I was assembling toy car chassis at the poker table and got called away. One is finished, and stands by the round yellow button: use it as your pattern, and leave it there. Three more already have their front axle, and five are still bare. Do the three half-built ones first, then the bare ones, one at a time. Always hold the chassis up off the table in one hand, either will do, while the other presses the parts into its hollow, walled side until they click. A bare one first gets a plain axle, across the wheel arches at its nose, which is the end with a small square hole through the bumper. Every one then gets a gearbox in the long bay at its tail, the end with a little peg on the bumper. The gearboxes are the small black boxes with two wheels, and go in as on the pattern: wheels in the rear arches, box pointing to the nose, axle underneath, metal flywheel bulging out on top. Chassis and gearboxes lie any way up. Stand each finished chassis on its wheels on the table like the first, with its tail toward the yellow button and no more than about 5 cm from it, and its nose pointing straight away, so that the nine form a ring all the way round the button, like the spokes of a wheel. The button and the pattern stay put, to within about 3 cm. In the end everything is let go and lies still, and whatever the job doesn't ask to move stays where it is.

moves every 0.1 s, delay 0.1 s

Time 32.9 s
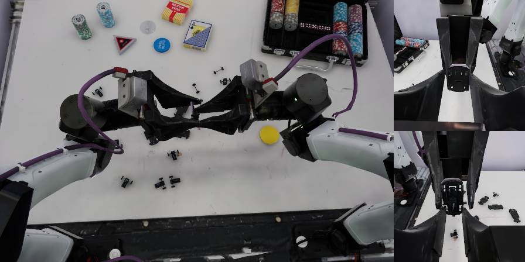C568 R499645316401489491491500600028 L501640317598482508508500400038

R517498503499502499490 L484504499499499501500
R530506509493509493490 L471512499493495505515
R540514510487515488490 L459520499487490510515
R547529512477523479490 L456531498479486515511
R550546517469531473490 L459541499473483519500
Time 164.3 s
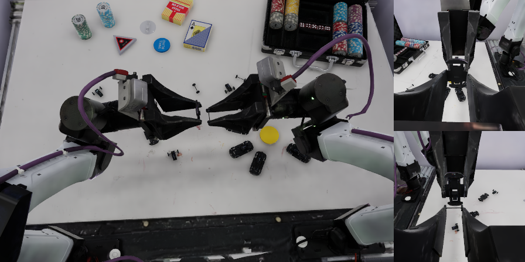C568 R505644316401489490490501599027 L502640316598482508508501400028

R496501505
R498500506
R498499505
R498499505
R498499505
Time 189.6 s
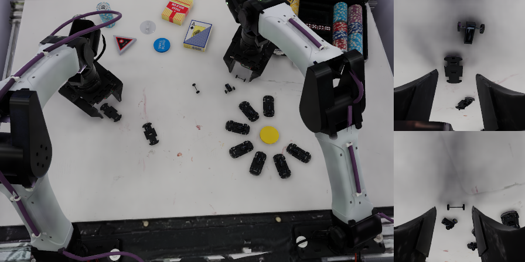C568 R532697374507598518588502453060 L440696347492599512565496576060

R499496499 L501514493494501500500
R499496499 L501514493494501500500
R499496499 L501514493494501500500
R499496499 L501514493494501500500
R499501498499500500500 L501513492495501500500
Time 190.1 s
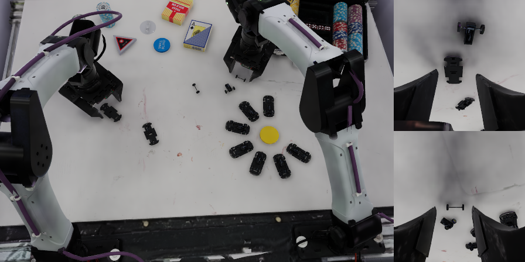C568 R533697374507598518589502455060 L440697347492599511565497576060

R499506497497500500500 L501509493496500500500
R500509497497501499500 L501503496
R500513495496501499500 L501501496
R501515494495500499500 L501501497
R501514494496500499500 L501501498
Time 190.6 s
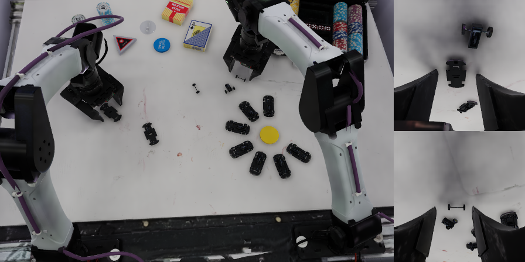C568 R532697375507598518589502455060 L440699345492599508565499576060

R501511494496501499500 L501501498
R500508495497501499500 L501501499
R500508495497501499500
R500508496
R500507496
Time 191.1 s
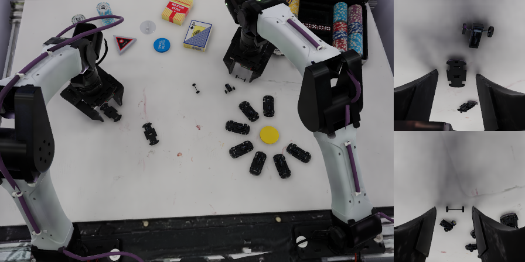C568 R533699374508598516589500455060 L440699345492599508565500576060

R500505497
R500501498
hold
hold
hold
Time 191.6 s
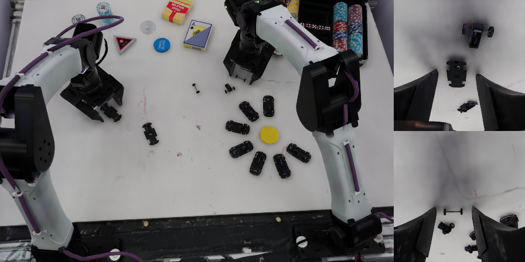C568 R533700373509599514589499454060 L440699345492599508565500576060

R500500500500500501460 L501502499500500500460
R500500500500500501460 L501503499500500500460
R500500500500500501460 L501503499500500500460
R499500500500500500474 L500503499500500500473
R500500500500500500474 L499502499500500500473
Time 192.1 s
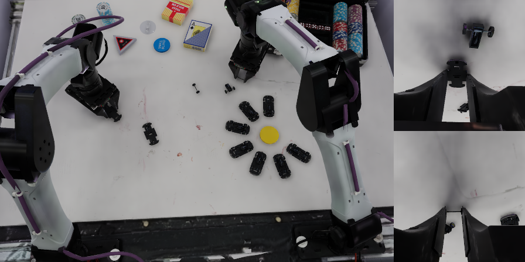C568 R533700373508599514589499454027 L440699345492599508565500576028

R500500500500500500474 L499502499500500500473
R500493501502500501490 L500496501502500500490
R499487502503499501490 L501490503504500499490
R500481499503499501490 L501483503504501499490
R500474497504499501490 L501475502505501499490
R499459486510491505490 L513459497514511496490
R498444476516484509490 L525442492524521493490
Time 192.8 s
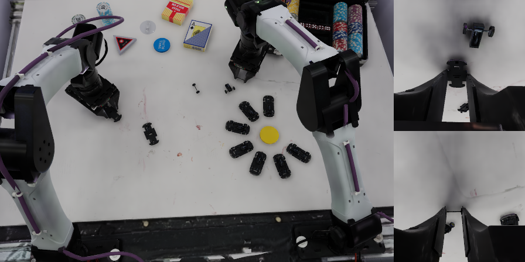C568 R533700371508599514589499455027 L440698345492599508565499576028

R491429466528471516490 L540432487537534489490
R479418471540461524490 L552428492548543485490
R469423474548453528490 L558435495553549483490
R463430478551448530490 L561441498555552483490
R460439479551446529490 L563443500557553483490
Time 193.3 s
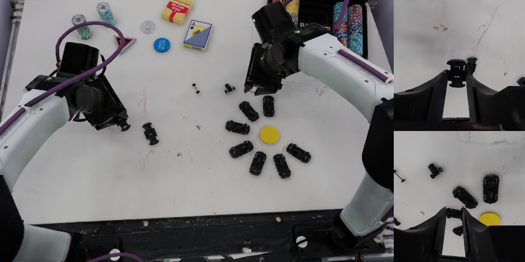C568 R534678350475588540595529494027 L455680332519587547586463534028

R459443477551445528490 L566441499559554483490
R460441474552445528490 L567436497561554482490
R461437470553445530490 L568432495563555481490
R463434466554445530490 L568429491564555480490
R463433461555445531490 L567428486566555479490
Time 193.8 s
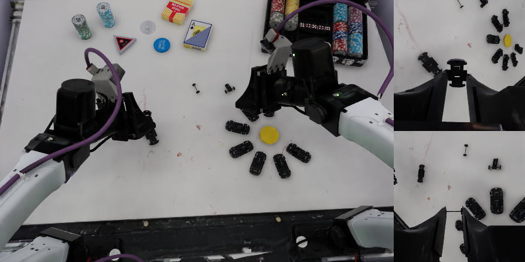C568 R523665335424550542564545562027 L476671325566547558574447458028

R464436458553447529490 L564428482564553479490
R466439455551449528490 L559432478562551480490
R470445459546456525490 L549438478556544482490
R472453462541462522490 L540443478551537484490
R477469472530473515490 L527450482542527486490
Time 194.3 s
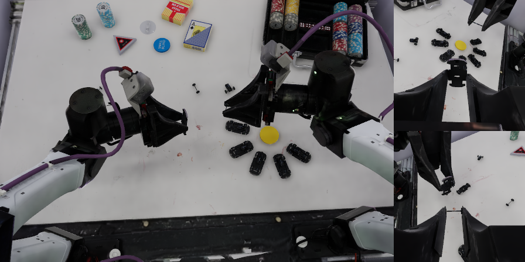C568 R512647323401507508509518598027 L497659320596506526527472408028

R480480478521482510490 L519456487535520489490
R484487486513490506490 L511461493527513491490
R485491491509494504490 L507466498522508493490
R486495495506496502490 L505471500517505495490
R487495498505498502490 L504475502514503496490
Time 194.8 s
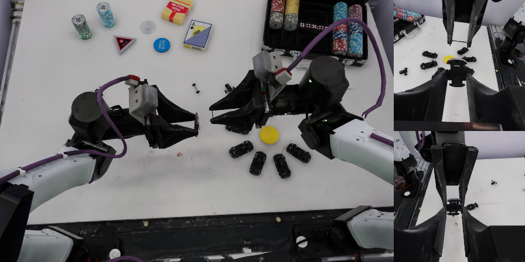C568 R506644317400499493493504600027 L500653316599496511511489401028

R490494501505499502490 L504478503513502496490
R493492503505500502490 L504478503513502496490
R495491505505501503490 L503481503511502497490
R496490505506501503490 L502488501507501498490
R496490505506501503490 L500495500503500499490
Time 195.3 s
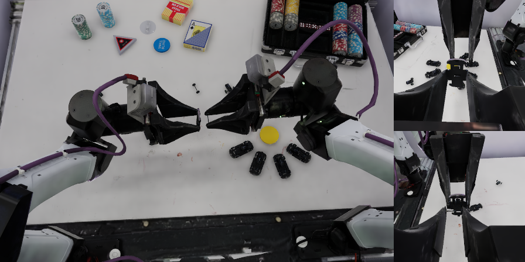C568 R504645316400500491491505599027 L502648317599492508508500400028

R496490504506501503490 L500499500
R496491504505501502490
R497493503504500502490
R499496502
hold
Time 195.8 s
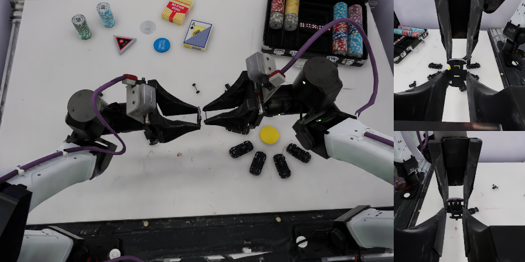C568 R503642317400498492492500600028 L502647317599491508508501400028

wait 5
R499501500
R497500500
R495500500
R493500500
R491499500
R490499501
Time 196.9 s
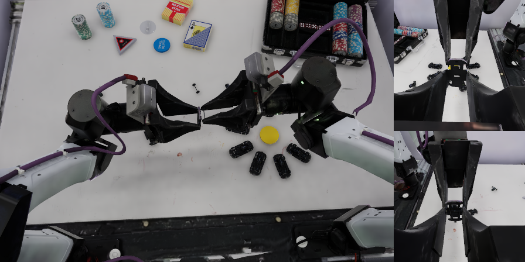C568 R502642317400497491491499600028 L502647317599491508508501400028

R490499500
R490499500
R492499500
R494500500
R495500500
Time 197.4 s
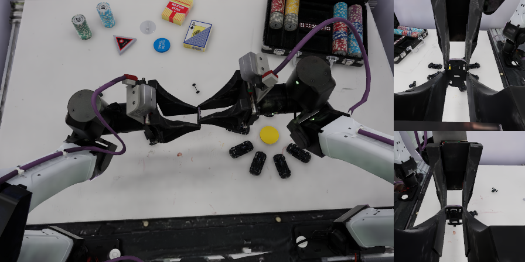C568 R500642317400497491491499600028 L502647317599491508508501400028

R495500500
R495500500
R495500500
R495499500
R496499500
R497498500
R497498499
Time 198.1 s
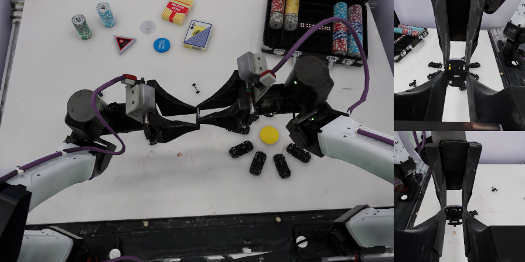C568 R500643317400498492492500600028 L501648317599492509509500400028

R497498499500500500514
R497498499500500500511
R497498499500500500510
hold
R503501502
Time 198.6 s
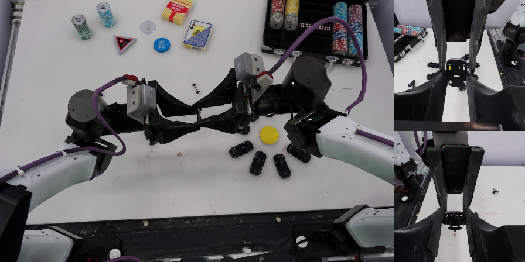C568 R498642316400497491491499600038 L502648316599492508508500400028

R503502502
R503502501
R502501500
R510502501
R518503502499501499500
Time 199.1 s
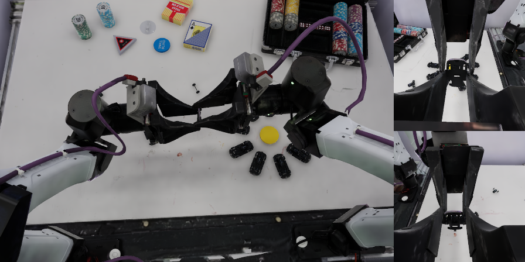C568 R499642317400498492492500600038 L502648317599492508508500400028

R527510509495505492509
R533517511491508486509
R535530521484515474507
R533539529479520466500
R530553536472526456500
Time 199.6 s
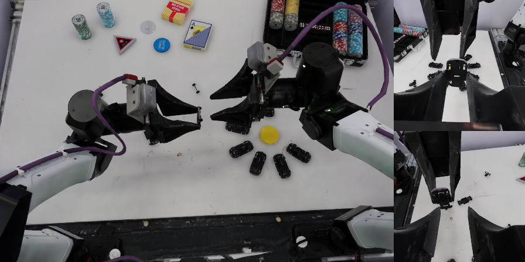C568 R508645326401514506507509599047 L502648317599491509509500400028

R532571538466531448500
R534587539460535443500
R536591537458537440500
R535586533459537440500
R535578532461538440500
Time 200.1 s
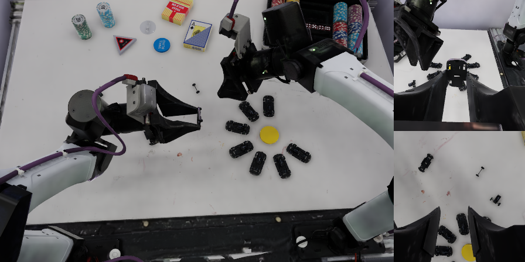C568 R515669348436574521555524580047 L502648317599492509509500400028

R534568528465535446500
R533561520469533451500
R529547506475525462500
R524533497480519471500
R517519488486512481500
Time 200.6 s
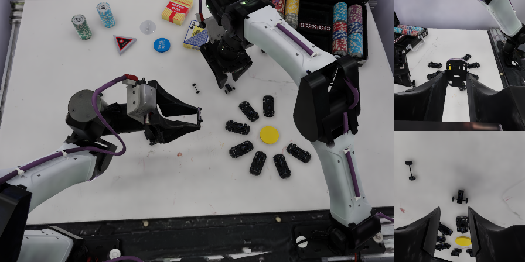C568 R521694365489599507586506550047 L502648317599492509509500400028

R510510488490508488500
R506509487493505492500
R501510490495503495500
R500514491496502497500
R498515493497502498500
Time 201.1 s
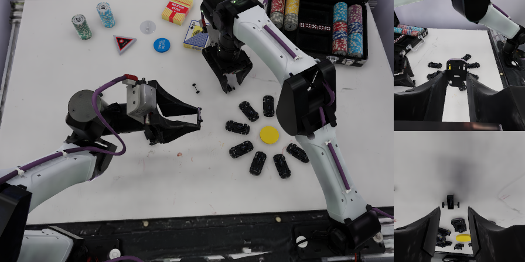C568 R523697364498600502589500545047 L502648317599492509509500400028

R498512493497502498500
R499511492497501498500
R499511492496501498500
R499510492496501498500
R499510492496501498500
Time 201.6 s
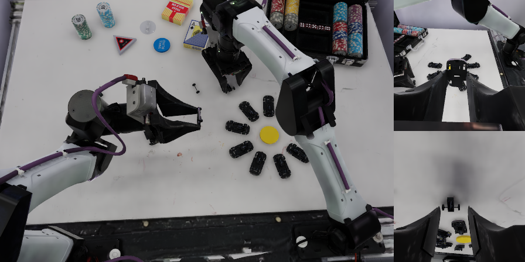C568 R523699364499600502589500545047 L502648317599491509509500400028

R499507492497501498500
R498503494
R499500495
R500500496
R502501497
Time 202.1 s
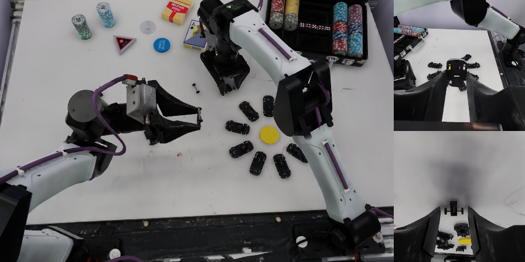C568 R522700363499600500590500544047 L502648317599491509509500400028

R503501498
R503500498
R502499499
R502499499
R502499499
R502499499
R502499499500500500460 L493499499
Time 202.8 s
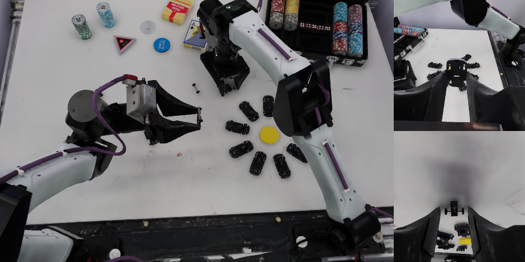C568 R522701363500600500590500544047 L502648317599491509509500400028

R502500499500500500460 L486498499
R500499500500500501466 L486483498500500497490
R499499501500500501474 L487468498501500494490
R499499502500500501474 L498459496501500492490
R499499502500500501474 L507456497501500492490
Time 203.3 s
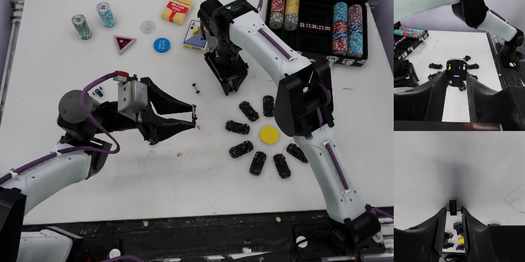C568 R523701362501600500590499544028 L499643316599488508507499400028

R498493503501500502490 L510462501501500493490
R496487504503500503490 L510469503501499494490
R498481501503500503490 L506480504500498496490
R500475498504499503490 L503487505500497497490
R501459487507496509490 L501489506500497497490
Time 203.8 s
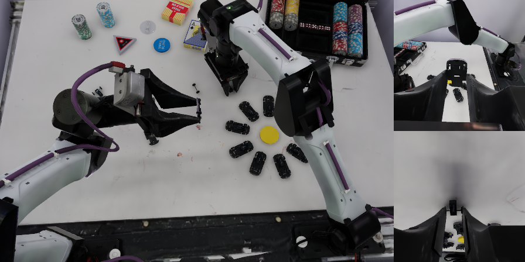C568 R523701361502600499590499544028 L501635315599484505505500400028

R501443479511492516490 L501490506501497497490
R494423473522484531490 L501490505501497498490
R483409476533477545490 L501491506501497498490
R475409478540472555490 L501493505501497498490
R468413482543468560490 L500495503
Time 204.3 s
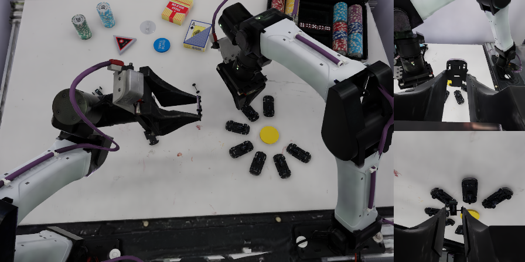C568 R528677340467594511578520560028 L501633316598482507507500400029

R463422485543466562490 L500498501
R461427480542463561490
R461426476542462561490
R461420473544462561490
R464420474542465556490
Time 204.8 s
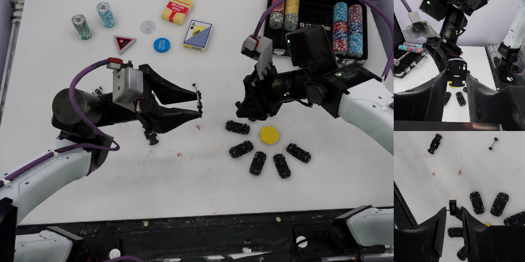C568 R521661328416551519539533586028 L501632317598481508509500400028

R468422474540468550490
R474430477534473542490
R480437477531477536490
R483445478527481530490
R484454480523483525490
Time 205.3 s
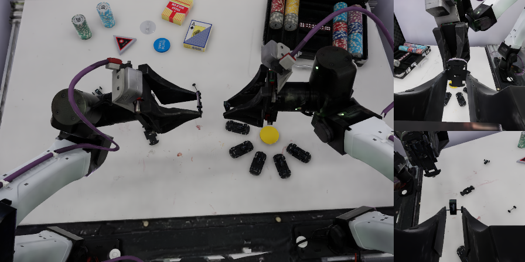C568 R512644322400502503503515599028 L501632317598481508509501400029

R484466483518487519490
R484473485515490514490
R485478489512495509490
R486483492509497506490
R487489497506499504490
